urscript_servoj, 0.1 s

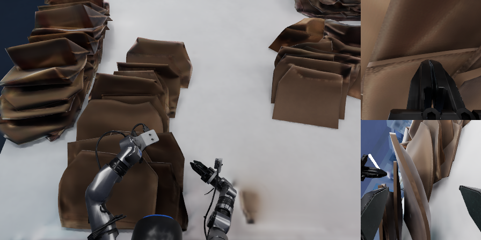R joints -45 -13 -34 54 19 39 72, 362 -104 83, 62 78 7, 40 -24 -88, 82. L joints -108 44 -84 30 -40 63 -48, 391 112 171, 30 -13 -94, -84 -50 -20, 0. Camera 48 -31 1028, 49 -1 -87, 2 -100 2
servoj([-0.7843, -0.2317, -0.5938, 0.9469, 0.3334, 0.6799, 1.2489]) # right
rq_move(0) # right
servoj([-1.8865, 0.7639, -1.4680, 0.5204, -0.6993, 1.0943, -0.8455]) # left
rq_move(255) # left

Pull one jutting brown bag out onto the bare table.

servoj([-0.8414, -0.2504, -0.5820, 1.0386, 0.3188, 0.6426, 1.2715]) # right
servoj([-1.9177, 0.7278, -1.4858, 0.5836, -0.6719, 1.0567, -0.8808]) # left
